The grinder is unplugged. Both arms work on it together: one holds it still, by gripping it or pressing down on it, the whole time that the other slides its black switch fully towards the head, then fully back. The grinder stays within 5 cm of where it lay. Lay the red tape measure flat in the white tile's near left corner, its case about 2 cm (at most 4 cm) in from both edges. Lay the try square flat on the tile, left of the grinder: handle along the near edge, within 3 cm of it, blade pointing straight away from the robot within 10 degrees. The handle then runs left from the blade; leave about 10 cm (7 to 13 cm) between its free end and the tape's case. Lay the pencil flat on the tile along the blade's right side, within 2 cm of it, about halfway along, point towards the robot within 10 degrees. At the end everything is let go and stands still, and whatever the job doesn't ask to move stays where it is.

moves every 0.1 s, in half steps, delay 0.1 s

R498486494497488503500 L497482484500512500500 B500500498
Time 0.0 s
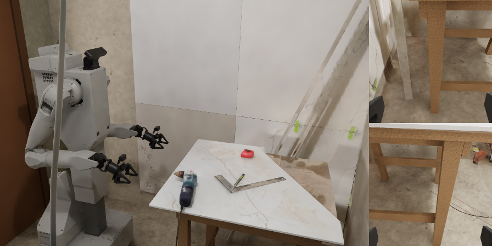C520 R426731641590535472471498404089e275723690 L462734760589536471469500405089e309722802 E500540

R495478489492474509500 L498460465499522498500
R493466477489466512500 L495444458501528497500
R493462471485466513500 L495440456501530497500
R496460480487464510500 L498436453499530496500
R494460481487462510500 L500436454501530496500
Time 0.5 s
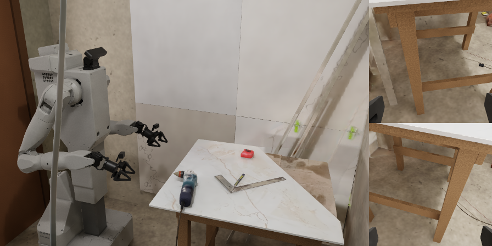C520 R425725639591540492495492400089e272721672 L459726751580537453450499413089e314723811 E500540

R492464475487464512500 L498438453501530496500
R493464477488462514500e498456358 L498436454501530496500
R493462477487460512500e502448357 L500438454501530496500
R492462475485460513500e506438358 L501440449501532496500
R491464471486458515500e510430359 L503442449499532496500
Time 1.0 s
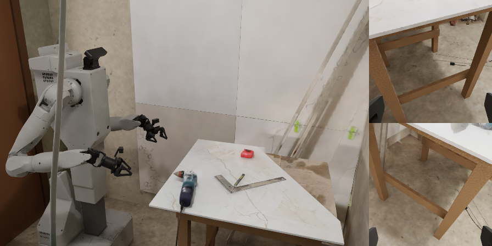C520 R423716636587548515525485404089e272714644 L457714739564536433428499430089e328723821 E500540

R491464471486458515500e517422359 L503442449499530496500
R492464467484456515500e522416361 L505444448501530496500
R492464467484456515500e526410368 L504446446501530497500e604496526
R493464464484454515500e532408375 L509450447501528496500
R493464464484454515500e535404382 L511450446501530496500
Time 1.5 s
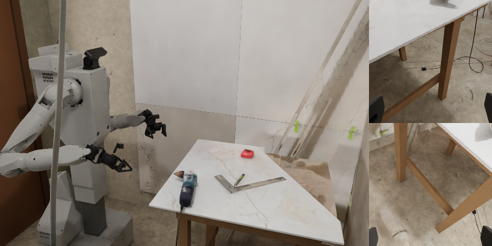C520 R422710632576556533551482416089e274702621 L455704727545535418413497451089e346724828 E500540

R493464463484456515500e539402389 L512452444501530496500
R492466461484456515500e542402399 L514452443501530496500
R494468460485456513500e545402409 L514452443501528496500
R496470459485458513500e546406419 L514454443499528496500e610476495
R499478469488476508500e532436448 L513466467499516496500e575478504
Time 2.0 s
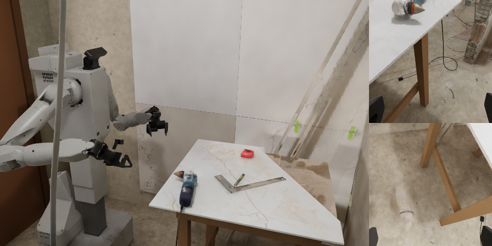C520 R419702625553568551580481443089e283682599 L455695711518535408402497479089e372721828 E500540

R499484477492480507500 L515470474501514496500
R495490485494480508500 L510472472501516496500
R497492482494480508500 L508472464499516496500
R502486480493488504500 L511468476498510494500
R502486485495490504500 L506476479499508496500e543482497
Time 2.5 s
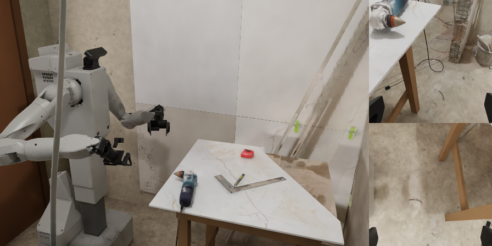C520 R418698622538574556590484460089e289670589 L455690703505535406400498494089e386717827 E500540

R496494489495490504500 L507480481499508498500e540482500
R497498490497490503500 L505482484499508498500
R498496488497492503500 L508480485499506498500
R501494489497494503500 L506482486499506496500
R501492489497494503500 L505482484499506496500
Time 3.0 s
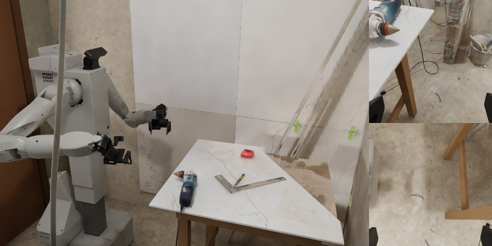C520 R418696620532576557593485468089e292665586 L456688700499535406400498501089e393715826 E500540

R499494490497492503500 L503484482499506498500e533484498
R499496490497496503500 L505484488e528484504
R500498492 L508486498
R499502496 L509490501
R499504496 L504492499
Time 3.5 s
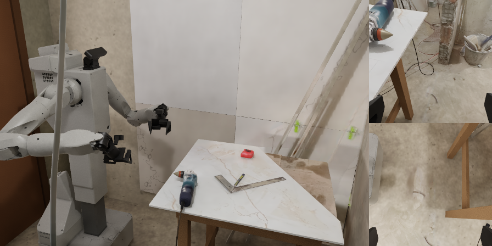C520 R418695619529577557595485472089e294662585 L455687697494535406400498505089e398713826 E500540

R499502496 L503492497
R499504496 L501492497
L501494497
hold
hold
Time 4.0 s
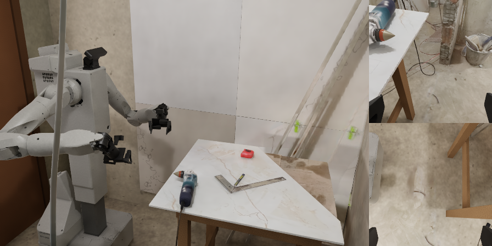C520 R418695618529577556595486472089e294662584 L456686697495535406400498505089e398712826 E500540

B504498500
B509496500
B514494500
B517493500
B518492500
B518492500
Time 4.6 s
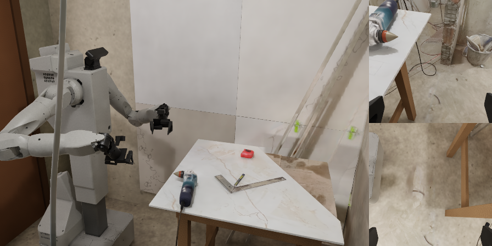C520 R420695617528577556595486472089e297662583 L459686695495535406400499505089e401712824 E500540

B518491500
B518491500
B518491500
B518491500
B519491500
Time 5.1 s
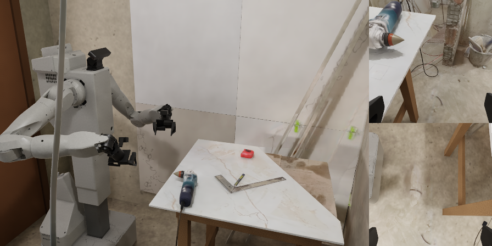C520 R425695613528578556595486472089e302662579 L463686691495535406400499504089e405712820 E500540

B519492500
B519492500
B518492500
B518491500
B518491500
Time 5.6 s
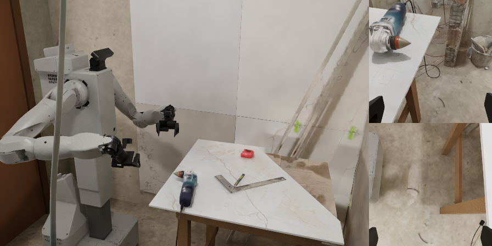C520 R430695609528578556595486472089e307662575 L468686687495535406400499504089e410712816 E500540

B518491500
B518491500
B518491500
B518492500
B519492500
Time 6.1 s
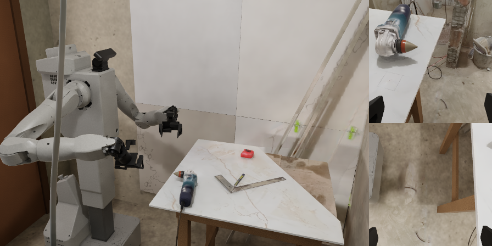C520 R435695605528578556595486472089e311662571 L473686683495535406400499504089e415712812 E500540

B519492500
B519491500
B518491500
B518491500
B518491500
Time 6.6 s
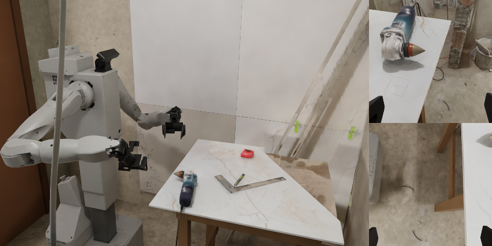C520 R439695601528578556595486472089e316662567 L478686680495535406400499504089e420712809 E500540

B518492500
B518492500
B518492500
B518491500
B519491500
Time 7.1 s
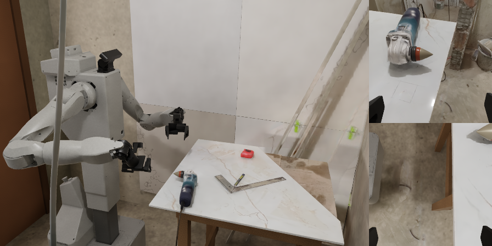C520 R444695597528578556595486472089e321662563 L482686676495535406400499504089e424712805 E500540

B519491500
B519491500
B519491500
B518492500
B518492500
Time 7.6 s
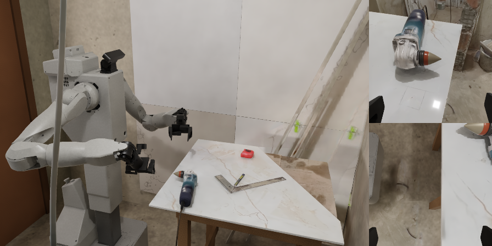C520 R449695593528578556595486472089e325662559 L487686672495535406400499504089e429712801 E500540

B518492500
B518491500
B518491500
B518491500
B518491500
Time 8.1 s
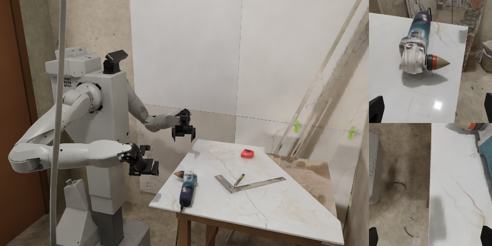C520 R454695589528578556595486472089e331662555 L493686667495535406400499504089e435712797 E500540

B519491500
B519492500
B519492500
B518492500
B518491500
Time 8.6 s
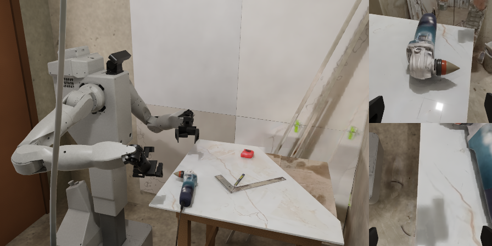C520 R459695585528578556595486472089e336662551 L498686663495535406400499504089e440712793 E500540

B518491500
B518491500
B518491500
B518492500
B518492500
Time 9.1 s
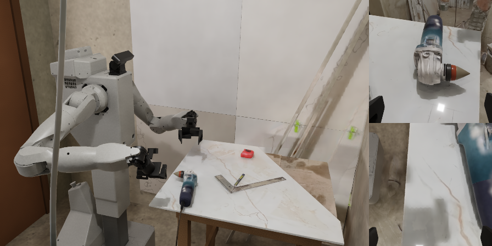C520 R464695581528578556595486472089e341662547 L502686659495535406400499504089e444712789 E500540

B519492500
B519491500
B519491500
B518491500
B518491500
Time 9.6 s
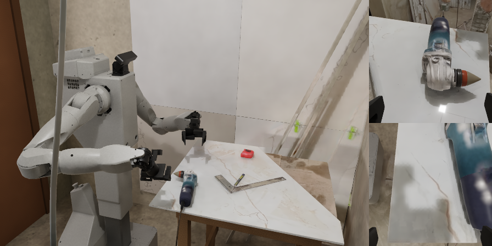C520 R469695577528578556595486472089e345662543 L507686655495535406400499504089e449712785 E500540

B518491500
B518492500
B519492500
B519492500
B519491500
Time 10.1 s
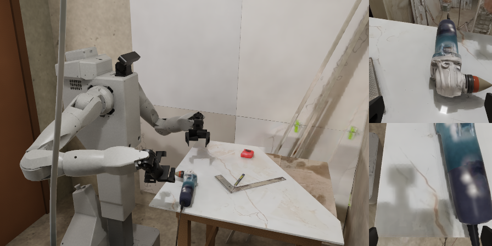C520 R474695573528578556595486472089e350662539 L512686652495535406400499504089e454712781 E500540

B518491500
B518491500
B518491500
B518491500
B518492500
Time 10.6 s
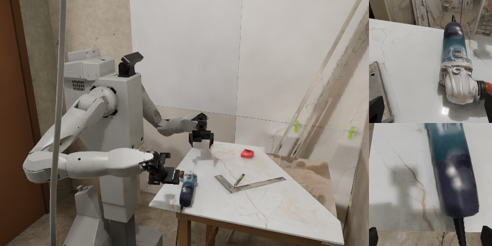C520 R479695569528578556595486472089e355662535 L517686647495535406400499504089e459712777 E500540

B518492500
B518492500
B518491500
B519491500
B519491500
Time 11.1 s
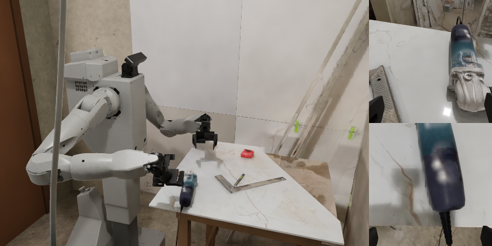C520 R484695565528578556595486472089e360662531 L522686644495535406400499504089e464712773 E500540

B519491500
B514493500
B509495500
B505497500
hold
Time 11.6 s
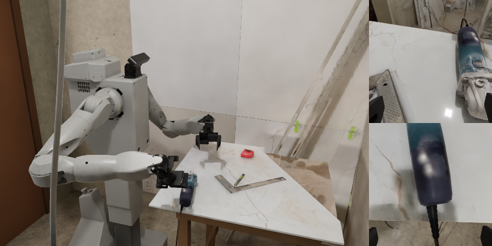C520 R488695562528578556595486472089e364662528 L526686640495535406400499504089e468712770 E500540

hold
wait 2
R510516512500496500500 L494502494505510494500
R519532521502494499500 L487504485508518487500
R519520515501494497500 L495498489507512489500
R528514514498496494500 L500496487508514487489
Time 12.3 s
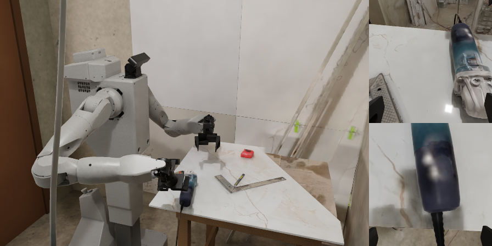C520 R488701565525577558596489475089e367664528 L524686638490538408401503512089e473710769 E500540

R529526520498494494500 L490502480514522483489
R528534529499494496500 L486502475516528478487
R524534530 L490492476516526476494e570448491
R519532528 L492494475516526476490e569448485
R518530524 L495494476516526476494
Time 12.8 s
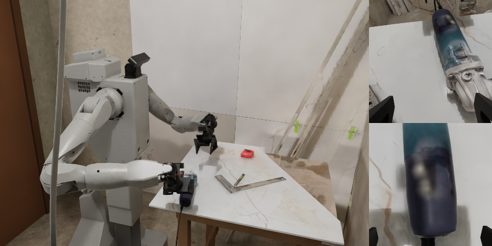C520 R493709571524578558597486478089e372672530 L519688632478551417407515533070e485702767 E500540

R517528526 L492494473516528476490
R515530527 L489494472514528477493
R515532527 L489492470514528479489
R514532525 L485492467514528479493
R510518513502500499460 L485492467514528479490
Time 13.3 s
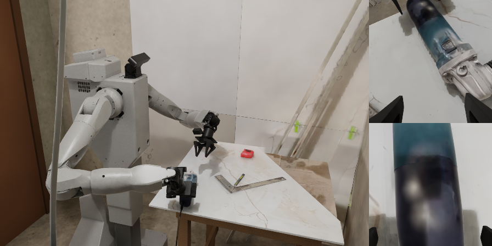C520 R496717577524577558597486478089e375679534 L515690627470567432422524558052e499691760 E500540

R508504504502500499460 L485492467514528479494
R504498499499500498460 L484494467514528479490
R502498499499500498460 L483494465514530477493
R502498499500500500460 L484494467514530479490
R501498497500500500460 L483492465514528479494
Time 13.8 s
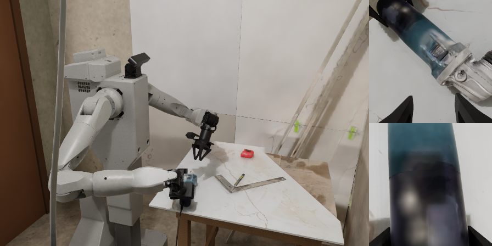C520 R497719579524577559597487478062e376682535 L511691621469580449442527577037e508683749 E500540

L483494465514528479490
L483494465514530479493
L481496466514530479489e537436443
L483494465514528479493e537426444
L485492467514530477490
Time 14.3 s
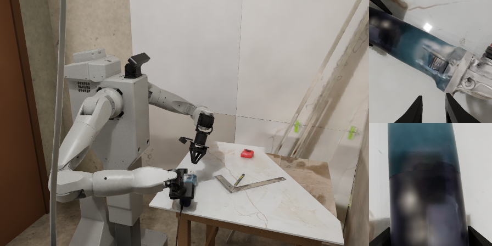C520 R497719579524577559597487478062e376682535 L506694613474592470470522593018e517672734 E500540

L487488464514530477494
L480492464514528479493e523426434
L477500467516528478500e523414434
L487510473516530476494e519418440
L494512475514530477500
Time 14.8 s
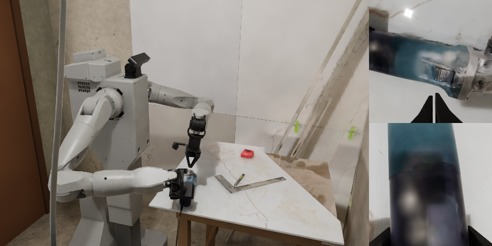C520 R497719579524577559597487478062e376682535 L501696608486598489497511599001e522657721 E500540

L497508482508520487500
L498510492506512492500e506454479
L498520501506508494500e507454487
L507514502506506492500
L506500492502506493500
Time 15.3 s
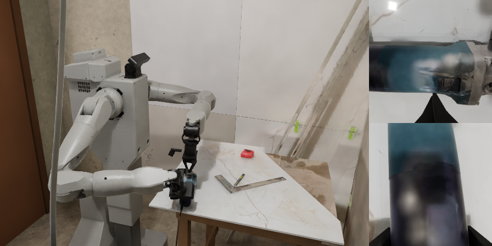C520 R497719579524577559597487478062e376682535 L500701606495600498512502599000e524646713 E500540

L500510494503508495500
L499514496503508495500e500482487
L500516500505506494500e501482489
L502504499503504497500
L499498496
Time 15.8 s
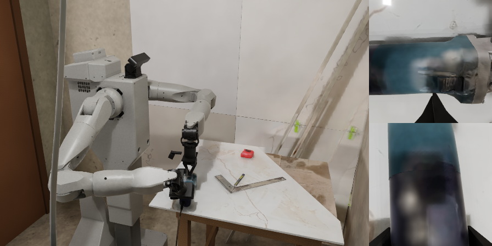C520 R497719579524577559597487478062e376682535 L501704605499600501517499598000e524643711 E500540

hold
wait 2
L499508498500492500500
L500518500500484500500
L500524500500488500500
L500524500
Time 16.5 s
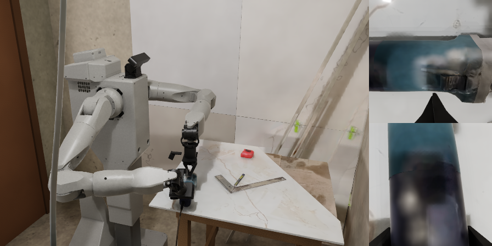C520 R497719579524577559597487478062e376682535 L502704605500600500512500599000e524644710 E500540

L498524501
L496522499
L497518499
L497516499
L499514503
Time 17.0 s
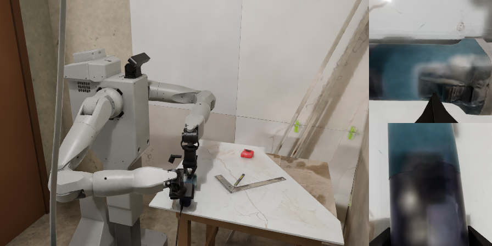C520 R497719579524577559597487478062e376682535 L501708605500600500511500599000e524646710 E500540

L499514504
L500512508e497522509
L500510513e498522513
L500514519
L503510522
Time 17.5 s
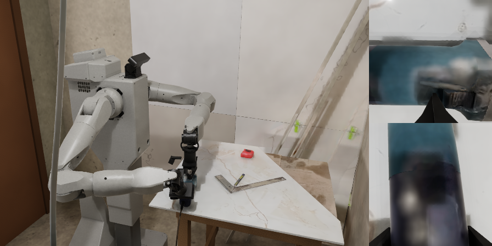C520 R497719579524577559597487478062e376682535 L502710605500600499512501599000e523648711 E500540

L502510527
L503510530
L503510530
L504510534506498500500
L504510534506498500500
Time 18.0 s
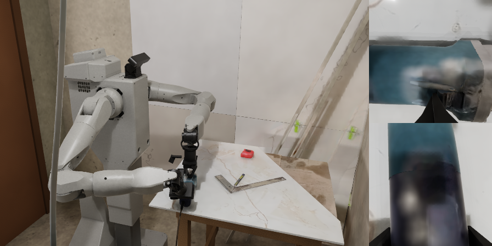C520 R497719579524577559597486478062e376682535 L502710607500600497512503599000e524648715 E500540

L504510534506498500500
L504512532507498502500
L504512534509498501500
L504508532511498501500
L503504530511498501500
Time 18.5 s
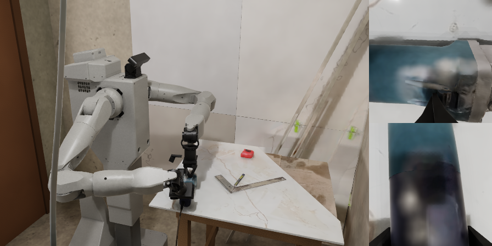C520 R497719579524577559597486478062e376682535 L502709608500600494512506599000e524648717 E500540

L501494525513498500500
L502486520513498500500
L501480523513500500500e502494499
L500478521509500501500
L499488504
L501496504
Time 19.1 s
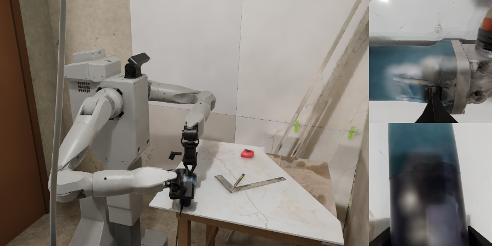C520 R497719579524577560597486478062e376682535 L502707611500600501511499599000e524648717 E500540

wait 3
L501506502
L500512500
L500516500
L500516500
L500516500
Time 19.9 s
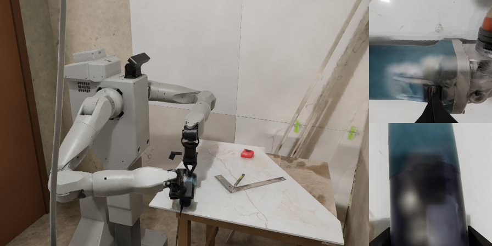C520 R497719579524577560597486478062e376682535 L502707611500600500511500599000e524648717 E500540

L500518500
L499516498
L500516494
L499516490
L500514487
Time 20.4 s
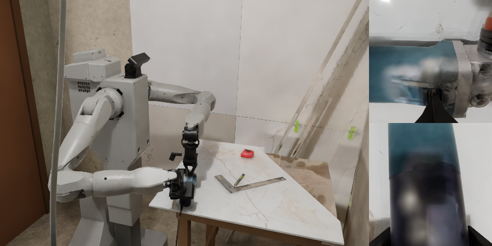C520 R497719579524577560597486478062e376682535 L502708611499600500511500599000e524648717 E500540

L499514484
L498514482
L500514479
L500514479
L500514481
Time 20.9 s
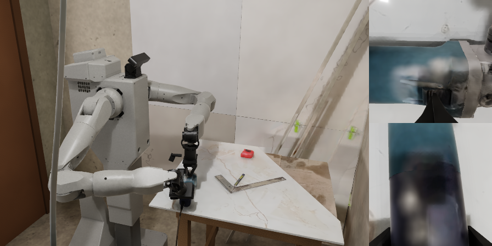C520 R497719579524577560597487478062e376682535 L502708609499600501511499599000e524649715 E500540

L499514477
L500510479
L500506481494500500500
L500496485494500500500
L501488489494500500500
